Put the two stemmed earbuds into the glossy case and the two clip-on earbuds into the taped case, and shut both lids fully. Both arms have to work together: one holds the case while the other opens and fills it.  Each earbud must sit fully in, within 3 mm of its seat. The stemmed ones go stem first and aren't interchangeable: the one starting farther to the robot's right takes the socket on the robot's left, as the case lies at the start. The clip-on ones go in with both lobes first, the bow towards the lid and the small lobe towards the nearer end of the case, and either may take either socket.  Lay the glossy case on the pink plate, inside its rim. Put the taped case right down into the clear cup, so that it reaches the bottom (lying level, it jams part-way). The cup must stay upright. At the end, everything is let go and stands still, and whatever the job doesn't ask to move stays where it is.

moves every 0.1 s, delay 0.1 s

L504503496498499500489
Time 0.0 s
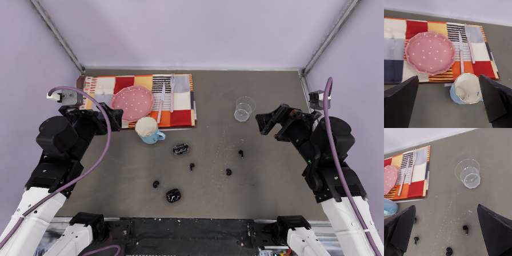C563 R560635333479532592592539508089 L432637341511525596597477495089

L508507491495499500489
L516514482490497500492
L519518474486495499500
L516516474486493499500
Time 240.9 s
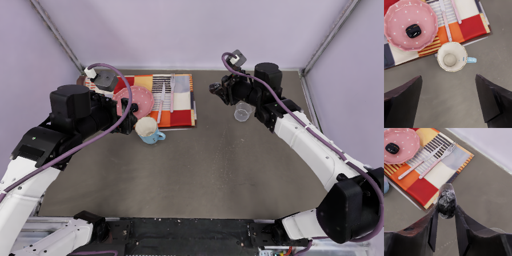C563 R523641367438539568574501568025 L446635335525560576596494473079

R536536511473501478490 L490505501500499506500
R540540503471502478490 L496503501500501504500
R542540499471502477490 L498502501500501503500
R543538493471502478490 L498502501500501503500
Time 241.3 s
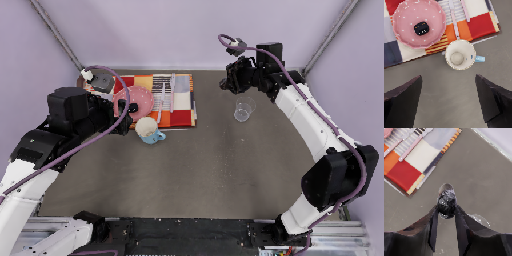C563 R533646375448561560576500565025 L443636335521560577597498475079

R540535488473502479490 L498502501
R533531485476501482490 L499502501
R528527482478501485490 L499502501
R524523482480500487490
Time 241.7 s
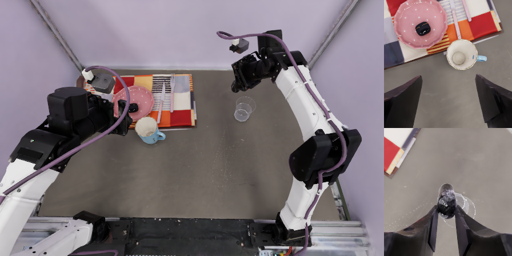C563 R543652377462578549578499562025 L443636335521560577597500474079

R521520484483500489490
R519518485485500490490
R516517485486500491490
R513515486487500493490
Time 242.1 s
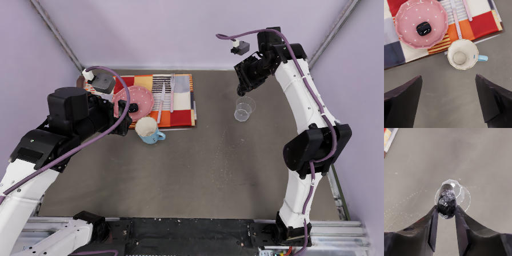C563 R549655377470586541579498561025 L443636335520560577597501474079

R512514488488500493490
R513514488488500494490
R513514488488500494490
R510513487489500495490
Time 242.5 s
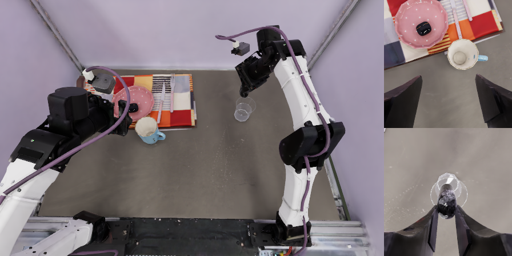C563 R551656377473589538579498561025 L443636335520560577597501474079

R508512487491500496490
R505510486492500497490
R503509488493499498490
R503509488493499498490
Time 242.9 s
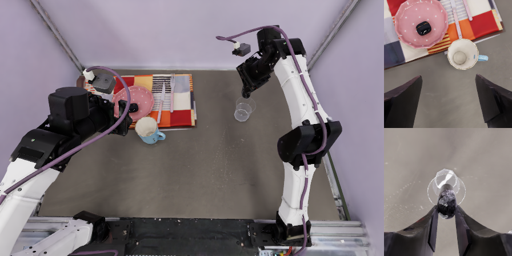C563 R553657376476590535580498560025 L443636335520560577597501474079

R502509488493499498490
R502508490494499498490
R502507493495500499490
R501506496497500499490
